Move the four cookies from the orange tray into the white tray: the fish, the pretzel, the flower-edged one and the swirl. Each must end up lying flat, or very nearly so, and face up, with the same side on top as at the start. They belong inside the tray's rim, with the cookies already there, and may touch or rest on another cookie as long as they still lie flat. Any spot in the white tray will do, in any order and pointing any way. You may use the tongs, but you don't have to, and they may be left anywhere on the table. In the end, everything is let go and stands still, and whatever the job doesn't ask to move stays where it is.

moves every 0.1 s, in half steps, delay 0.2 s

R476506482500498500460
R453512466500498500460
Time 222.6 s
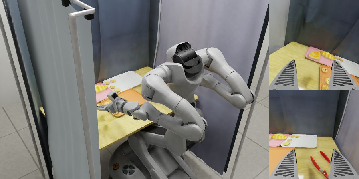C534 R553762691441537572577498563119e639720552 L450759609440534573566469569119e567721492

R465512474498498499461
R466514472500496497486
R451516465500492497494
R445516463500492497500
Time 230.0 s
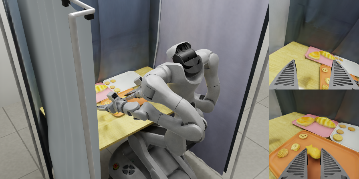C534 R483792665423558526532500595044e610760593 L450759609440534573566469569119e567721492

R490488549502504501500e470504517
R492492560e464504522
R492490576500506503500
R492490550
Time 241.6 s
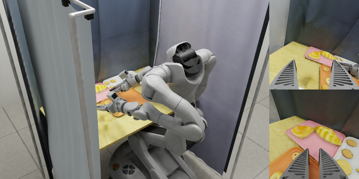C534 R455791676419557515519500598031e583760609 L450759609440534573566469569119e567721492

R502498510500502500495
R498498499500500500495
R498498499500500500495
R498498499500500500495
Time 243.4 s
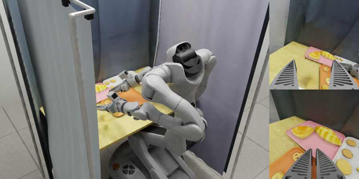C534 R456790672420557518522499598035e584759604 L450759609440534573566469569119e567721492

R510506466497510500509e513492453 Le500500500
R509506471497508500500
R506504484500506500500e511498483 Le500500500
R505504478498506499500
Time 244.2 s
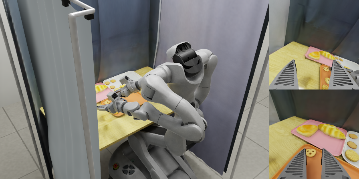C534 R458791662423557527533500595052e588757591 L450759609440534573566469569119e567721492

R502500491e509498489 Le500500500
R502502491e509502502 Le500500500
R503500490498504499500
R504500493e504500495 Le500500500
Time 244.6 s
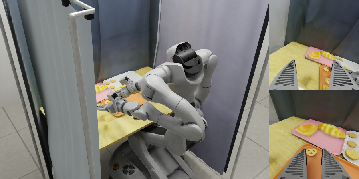C534 R459791661423557528534500594052e589757591 L450759609440534573566469569119e567721492

R502500488499506502500
R502502491e509500495 Le500500500
R500502490e509506508 Le500500500
R504502495500502500500
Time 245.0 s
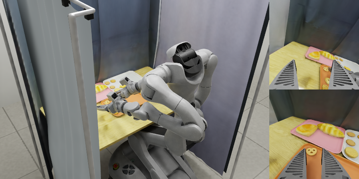C534 R459791659424557531538500593052e590757590 L450759609440534573566469569119e567721492

R501498496e503502503 Le500500500
R500500490500502500500
R502502494e503500500 Le500500500
R502502491500504500500
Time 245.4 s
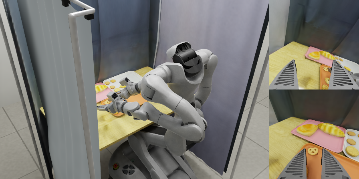C534 R459790659424557532539500592052e591758590 L450759609440534573566469569119e567721492

R502502491e504500498 Le500500500
R502502488
R504502495e505502504 Le500500500
R501500496e504504508 Le500500500
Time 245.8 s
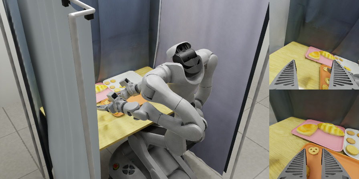C534 R459791658425557534541500591052e592757590 L450759609440534573566469569119e567721492

R501502493498504499500
R502500494
R501502493
R503504497
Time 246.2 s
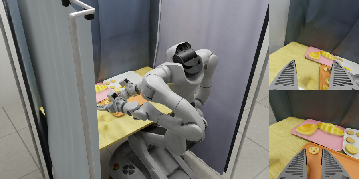C534 R459790657425557535542500591052e592758590 L450759609440534573566469569119e567721492

R503502497
R503504500
R503504500
hold
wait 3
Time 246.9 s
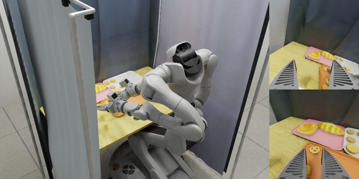C534 R460791656426557535542500591052e591757589 L450759609440534573566469569119e567721492

R481510510
R466518519
R468510517
R473510511
R475514508
R478512508
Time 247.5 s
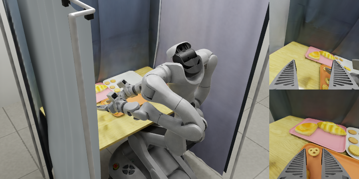C534 R455795659426558535543499590052e588757591 L450759609440534573566469569119e567721492

R484506507
R489506504
R492508501
R494510501e507506514
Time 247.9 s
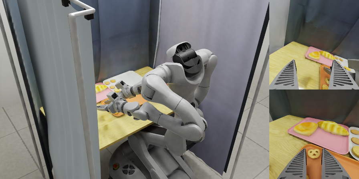C534 R452798660426558535543499591052e587757592 L450759609440534573566469569119e567721492

R496510502e509508515
R498508506
R497508500
R497506500
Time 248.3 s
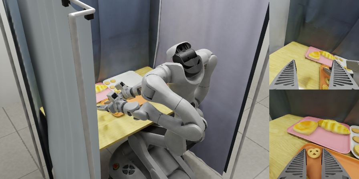C534 R452800661426558535543500590052e587758594 L450759609440534573566469569119e567721492

R498504499499500502495
R498502499499500502495
R498504499500500500495
R498504499500500500495
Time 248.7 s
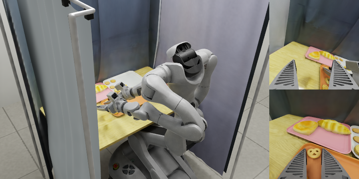C534 R452800661426557535543500590047e588758594 L450759609440534573566469569119e567721492

R498500499500500500495
R498500499500500500495
R500500497500500500495
R500500497500500500495
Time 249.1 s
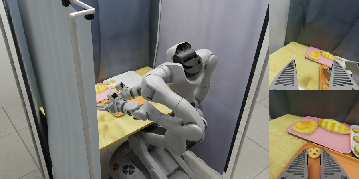C534 R452801661426557535543500590043e588758594 L450759609440534573566469569119e567721492

R500500497500500500508
hold
hold
hold
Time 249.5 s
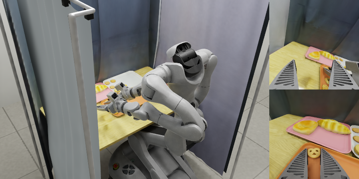C534 R452801661426557535543500590043e587758594 L450759609440534573566469569119e567721492

R500478503
R502458510
R508454538
R514462561
R518470569
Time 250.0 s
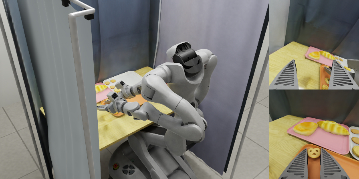C534 R452796662426557535543500590043e587758596 L450759609440534573566469569119e567721492

R516478568
R520484573
R522486577
R513490550
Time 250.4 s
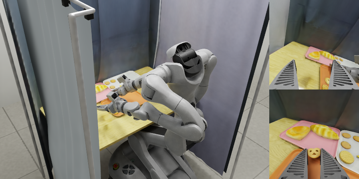C534 R456792675426557535543500590043e585759603 L450759609440534573566469569119e567721492

R513492550
R516492562
R522492580
R513496550
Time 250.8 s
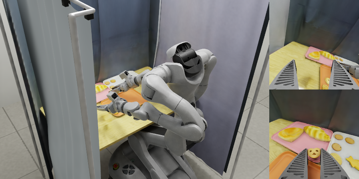C534 R460791686426557535543500590043e586760610 L450759609440534573566469569119e567721492

R515496551
R517496564
R522494580
R512494551
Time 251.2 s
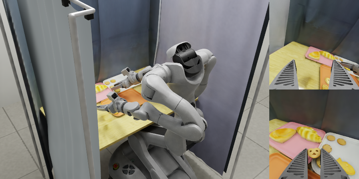C534 R463791697426557535543500590043e586761618 L450759609440534573566469569119e567721492

R514496553
R517498564
R522496580
R512494551
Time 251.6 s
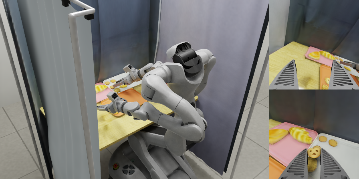C534 R466792708426557535543500590043e587760625 L450759609440534573566469569119e567721492

R514496553
R516502562
R520502571
R511498543
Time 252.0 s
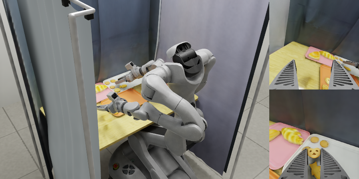C534 R469793719426557535543500590043e588759632 L450759609440534573566469569119e567721492

R508504535
R509510533
R510512535
R507508529
